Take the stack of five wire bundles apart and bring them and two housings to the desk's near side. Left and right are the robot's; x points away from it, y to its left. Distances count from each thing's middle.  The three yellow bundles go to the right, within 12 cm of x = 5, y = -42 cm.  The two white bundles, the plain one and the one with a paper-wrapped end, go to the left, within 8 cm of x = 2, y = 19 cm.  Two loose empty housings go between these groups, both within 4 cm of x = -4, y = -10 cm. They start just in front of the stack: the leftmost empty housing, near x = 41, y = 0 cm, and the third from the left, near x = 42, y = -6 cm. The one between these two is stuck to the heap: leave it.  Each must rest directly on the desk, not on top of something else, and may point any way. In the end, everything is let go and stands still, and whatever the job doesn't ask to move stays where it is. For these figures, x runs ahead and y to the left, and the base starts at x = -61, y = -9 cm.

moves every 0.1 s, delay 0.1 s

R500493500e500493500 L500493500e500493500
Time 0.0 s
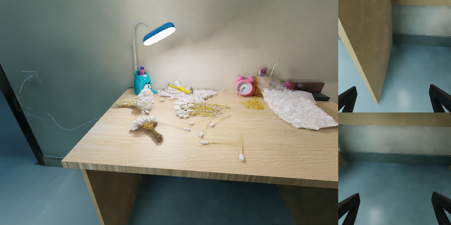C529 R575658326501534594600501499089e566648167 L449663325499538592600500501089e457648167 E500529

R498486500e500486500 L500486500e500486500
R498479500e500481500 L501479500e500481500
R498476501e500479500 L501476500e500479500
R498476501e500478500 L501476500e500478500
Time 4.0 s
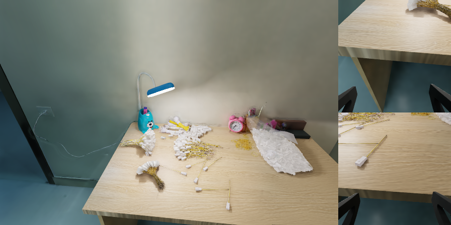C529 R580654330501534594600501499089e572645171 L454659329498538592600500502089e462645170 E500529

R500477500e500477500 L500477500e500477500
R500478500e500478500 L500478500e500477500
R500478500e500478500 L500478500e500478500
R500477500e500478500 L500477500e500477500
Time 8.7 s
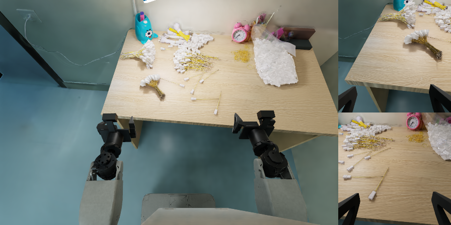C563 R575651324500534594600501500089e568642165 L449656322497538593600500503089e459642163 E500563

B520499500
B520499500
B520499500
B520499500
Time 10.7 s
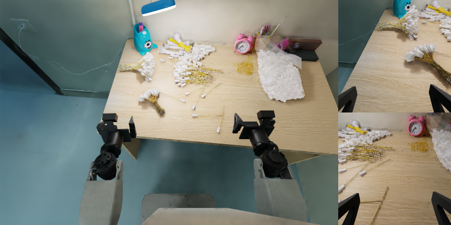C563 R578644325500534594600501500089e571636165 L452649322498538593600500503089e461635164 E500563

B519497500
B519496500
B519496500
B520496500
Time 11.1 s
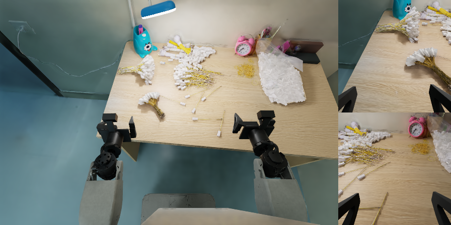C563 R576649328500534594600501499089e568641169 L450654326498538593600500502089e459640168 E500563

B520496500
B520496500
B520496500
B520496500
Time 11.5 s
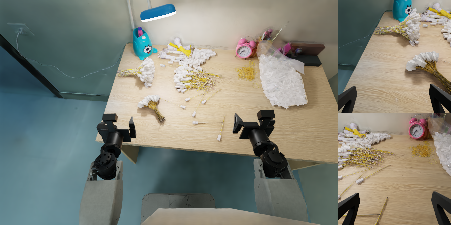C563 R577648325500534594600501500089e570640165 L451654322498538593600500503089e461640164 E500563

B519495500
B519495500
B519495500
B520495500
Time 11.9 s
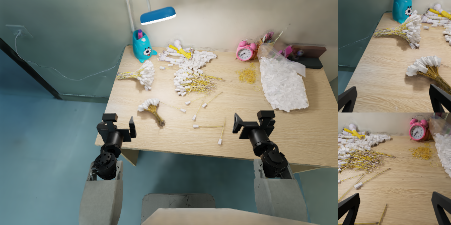C563 R578650324499534594600501501089e572642165 L452655321497538593600500503089e463641162 E500563

B520495500
B520495500
B520495500
B520495500
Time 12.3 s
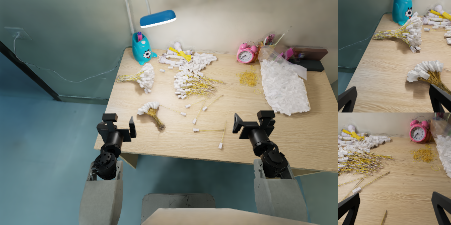C564 R573648325501534594600501498089e563639166 L447653325499538593600500501089e454639166 E500563

B519494500
B519494500
B519494500
B520494500
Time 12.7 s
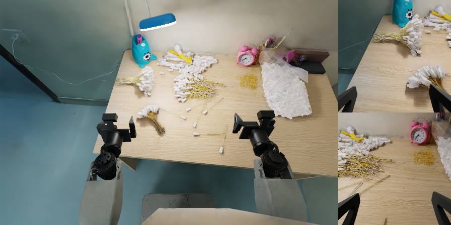C563 R575648324500534594600501499089e567640165 L449653322498538593600500502089e458639164 E500563

B520494500
B520494500
B520494500
B520494501
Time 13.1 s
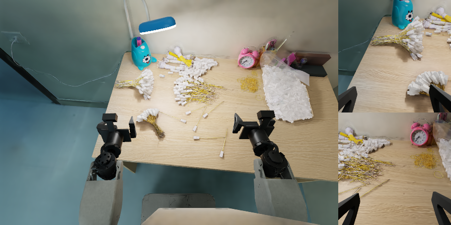C563 R577648325501534594600501499089e568639165 L451653324499538593600500501089e459639165 E500563

B519495500
B519495500
B519495500
B520494500
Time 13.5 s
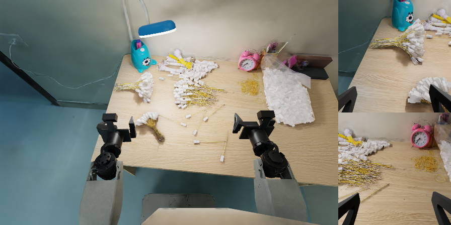C562 R581649325501534594600501499089e573640165 L455654323498538593600500502089e464640164 E500563

B520494500
B520494500
B520494500
B520494500
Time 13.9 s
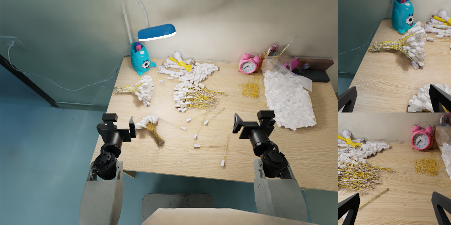C563 R576649323500534594600501500089e569640164 L450654321498538593600500503089e459640162 E500563

B519494500
B519494500
B519494500
B520494500
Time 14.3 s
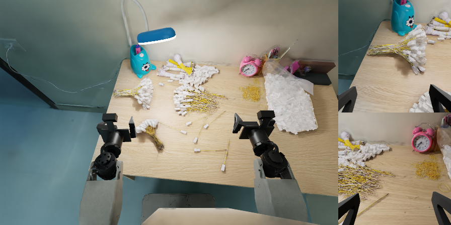C562 R576648324502534594600501497089e565639165 L450653325500538593600500500089e456639166 E500563

B520494500
B520495500
B520495500
B519495500
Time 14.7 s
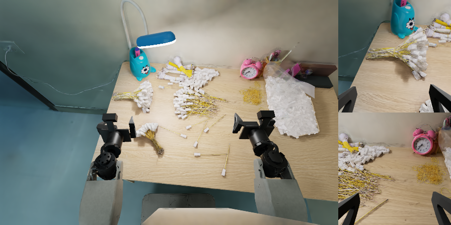C563 R579648325501534594600501498089e569639166 L453653324499538593600500501089e460639165 E500563

B519494500
B519494500
B520494500
B520494500
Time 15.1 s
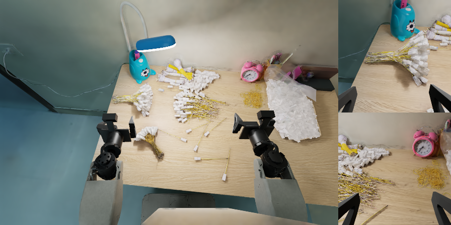C563 R575650325500534594600501500089e568641166 L449655323497538593600500503089e459641164 E500563

B520494500
B520494500
B520494500
B519494500
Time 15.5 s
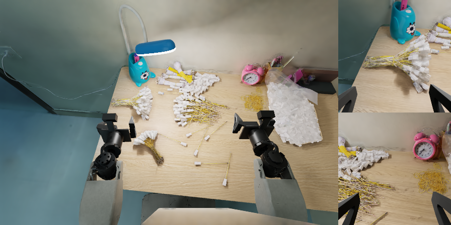C563 R578649324501534594600501499089e570641165 L453655323498538593600500502089e461641164 E500563

B519494500
B514495500
B510495500
B505495500
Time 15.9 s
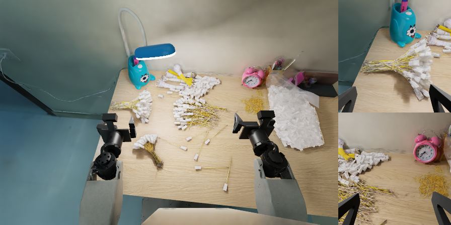C563 R572647326500534594600501499089e564639167 L446652325498538593600500502089e455638166 E500563

B502495500
B501495500
B501495500
R492503510499496499489 L505499501499504504494 B501495500
R484506521498492498489 L509500501498509509494 B501495500
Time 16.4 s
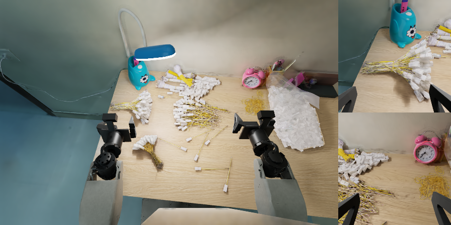C563 R576649325499534594600501500087e570641167 L450654322498538592600501502088e458640164 E500563

R475508533497487497487 L514501502497514514491 B501495500
R473505541497485496493 L513502503496517517495 B501495500
R473506542497485496489 L515501504496518518492 B501495500
R475506542498485496493 L515499505497518518495 B501495500
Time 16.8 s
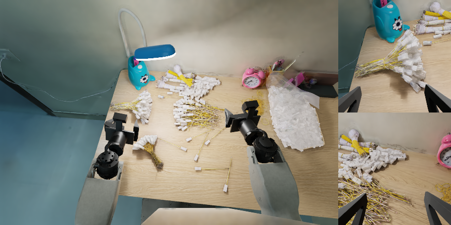C563 R565654336484540590598499518069e577645179 L456656322508544590597518483077e444639165 E500563

R475507540498486496490 L515499505497517518492 B501495500
R476507539497486495494 L514499504497517518495 B501495500
R477505538497487496491 L514499505497517518492 B501495500
R478504537498487496494 L514499505497517518495 B501495500
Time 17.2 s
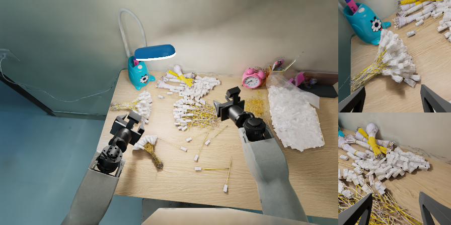C563 R553659350468546583592496538057e586648198 L464657323518552584583538459067e425637173 E500563

R480505536498488496491 L514498506497518518492 B501495500
R479506535498488496494 L513498507498518518495 B501495501
R480505535498488496491 L512498507498517518492 B501495500
R480504535498488497494 L511498508498517518495 B501495500
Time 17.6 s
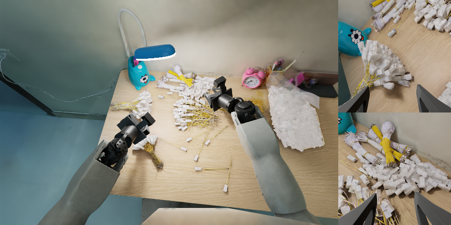C563 R543664362455551574584495554045e591647217 L471659323525561575559552438057e407632187 E500563

R481502535497490497500 L511496508498516517493 B501495500
R482503534497491496500 L509495509498514516500e481489540 B501495500
R481503532495492495500 L507495510499513515494e488492535 B501495500
R482504531493494494500 L510496509499512513500 B501495500
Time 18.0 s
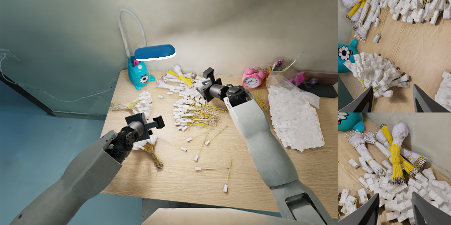C563 R534668373447557563574495567040e592644235 L476660324525571566531559425048e395627203 E500563

R484503532491497494500 L513499504497513512494 B501495500
R483502531490498494500 L507495508499512513500 B501495500
R480503528490499494500 L506493511500511513494e497494531 B501495500
R480504526491500494500 L508494510500512512500e502497529 B501495500
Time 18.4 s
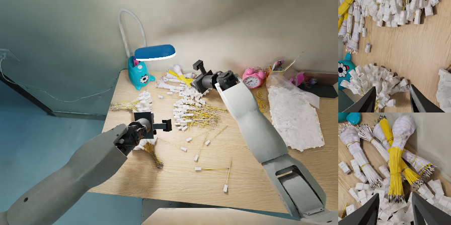C563 R528673384451570551571498570040e589639252 L481662324523578558506558419041e392625216 E500563

R485504520494500496500 L512497507499512511500 B501495500
R488504515497500498500 L514500503497512511500 B501495500
R493503509 L510497507499511511500 B501495500
R496504504 L508492512500510511500 B500495500
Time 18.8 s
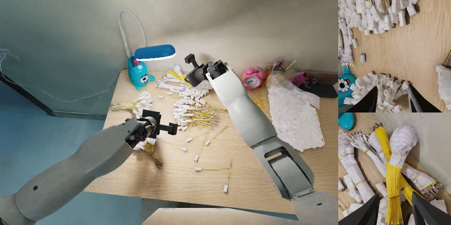C563 R522674391454576546571500570040e582635263 L486664324519584551483554417038e393624226 E500563

R498502501 L505493509500506506500e507501514 B500495500
L503494506e506503502 B500495500
R498499500 L501498501 B500495500
R498499500 L502504494 B500495500
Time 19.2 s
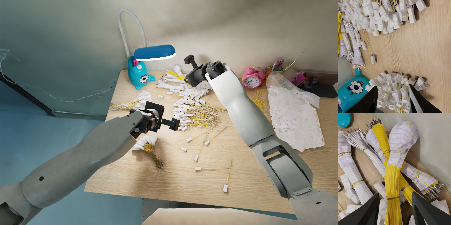C563 R522676391454576545571501570040e582635263 L487660328517584551474554420038e394623232 E500563

L501501497 B500495500
B500495500
B500495500
B500495500
R496503501 B500495500
R492507502 B500495500
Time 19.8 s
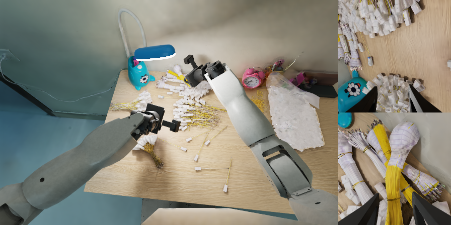C563 R522676391454576546571500570040e581635263 L488661327517585550474553419038e394624232 E500563

R489511504499501499500 B500495500
R489511507 B500495501
R490507509 B500495500
R493504509 B500495500
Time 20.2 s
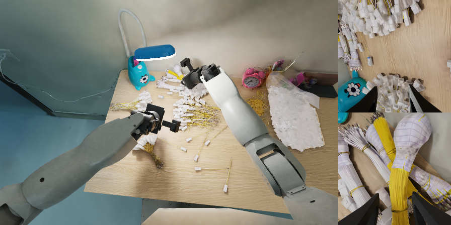C563 R518682392455577545571501570040e577634265 L488661327517585550474553419038e394624232 E500563

R497502506501501500460 B500495500
R498501504500501500460 B500495500
R498499502500500500474 B500495500
R499499500499500500482 B500495500
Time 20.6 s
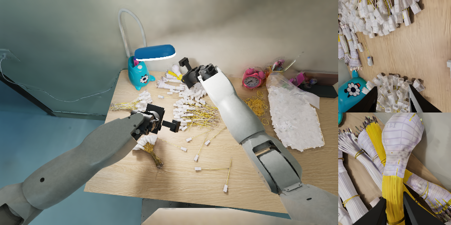C563 R517684395456577546572499569019e575634266 L488661327517585550474553419038e394624232 E500563

R501496499500500500482 B500495500
R502492498500500500482 B500495500
R504487495 B500495500
R504481494 B500495500
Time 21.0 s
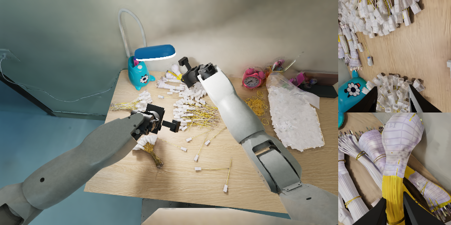C563 R517682394456577546572499569019e575634266 L488661327517585550474553419038e394624232 E500563

R507480490 B500495500
R508481487 B500495500
R505488491 B500495500
R504496497 B500495500
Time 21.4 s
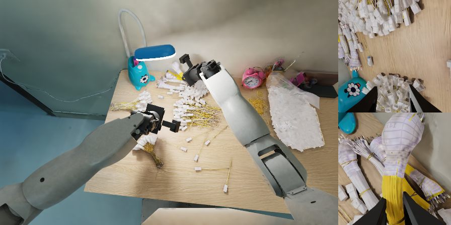C563 R518675391456577546572499570019e578635264 L488661327517585550474553419038e394624232 E500563

R503499500 B500495500
R502499500 B500495500
R501498500 B500495500
R501498500 B500495500
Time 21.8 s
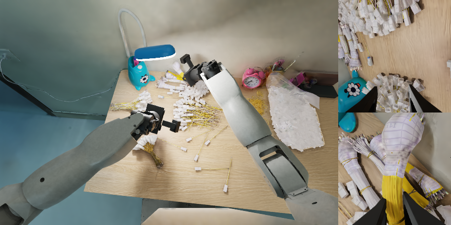C563 R518675390457577546572499569019e579635263 L488661327517585550474553419038e395624232 E500563

R501498500 B500495500
B500495500
B500495500
B500495500
R507493492502500503490 L504502506499499501500 B500495500
R513487485504500505490 L507504513498497502500 B500495500
R521488475505499505490 L513506523497496502495 B500495500
R526492470505498505490 L518502531497495502495 B500495500
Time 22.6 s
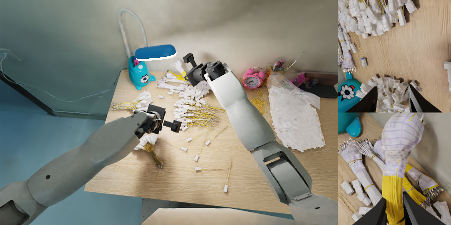C563 R521670388453573550572499570019e583637258 L489665328514587546473548417037e398625235 E500563

R532495462504495505490 L518503534497495502500e537514527 B500495500
R538497458504493504490 L517503534498496502500e537513524 B500495500
R543500454503491503490 L514504533498497501500 B500495500
R546503453503490502490 L511508530497497501500 B500495500
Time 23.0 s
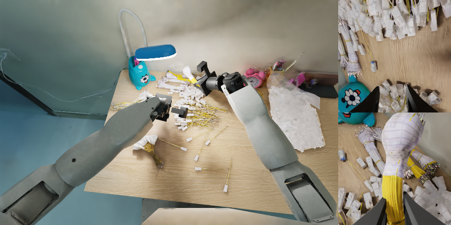C563 R533667373443566550566500575019e597640243 L494667341508590544478544413033e410630245 E500563

R546505451502490502490 L505506534498498501500 B500495500
R546504451502490502490 L502503537499498501500 B500495500
R546505451501489501490 L500503536e521500518 B500495500
R546506451501489500490 L499503536e520500516 B500495500
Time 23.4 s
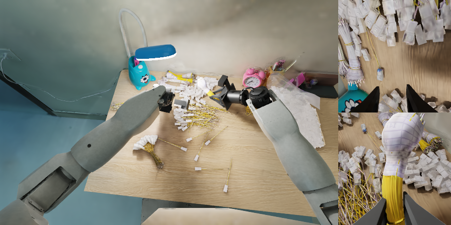C563 R550667355434561543554500584019e616637228 L495672353505591540479540411033e418631252 E500563

R548506454499489497490 L500505535 B500495500
R550507454498489495490 L499506535 B500495500
R550507456497489494490 L500504536502500499500 B500495500
R552505458498490494490 L500503538503500499500 B500495500
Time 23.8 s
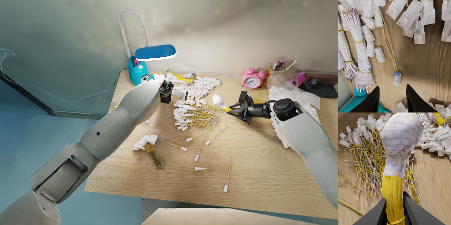C563 R568669338429564531540499592019e633628215 L494675365505592540479540411033e425631258 E500563

R551507457497489493490 L500505534503500500500 B500495500
R550509456496489493490 L501507531 B500495500
R546510457496490493490 L503507526 B500495500
R543510458497492492490 L503507523 B500495500
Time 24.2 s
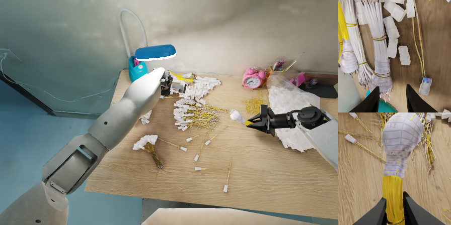C563 R587672322431570519525499597019e647615207 L493679378505591542479542412033e430629264 E500563

R533514458497495491490 L503505516498499499500 B500495500
R526517457496497490490 L502504509496499499500 B500495500
R517516464497499491490 L502501506 B500495500
R512514471497499493490 L501501505 B500495500
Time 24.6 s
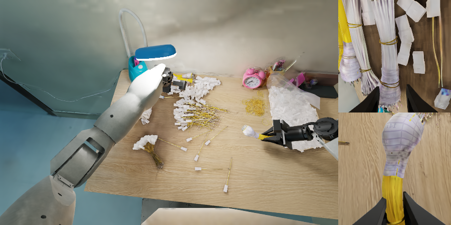C563 R600676307439578512519500598019e656604199 L494682383505592540479540411033e435628268 E500563

R505507484499499496490 L501500503 B500495500
R503502495 B500495500
R501497502 L500497501 B500495500
R501497503 L500497501 B500495500
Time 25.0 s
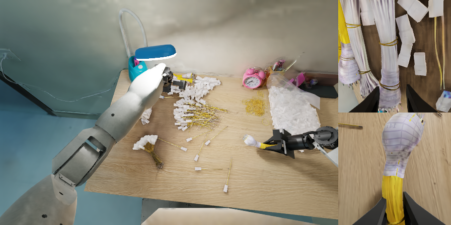C563 R602680300443581510518501598019e657601195 L494683383505592539479539410033e436628269 E500563

R501498502 L501497501 B500495500
R501498502 L500498501 B500495500
R501498502 L500498501 B500495500
R500498501 L500498501 B500495499
L500498501 B500495500
B500495500
B500495500
B500495500
B500495500
R500506500 L502503503497501500500 B500495500
R500513500 L503507506495502501500 B500495500
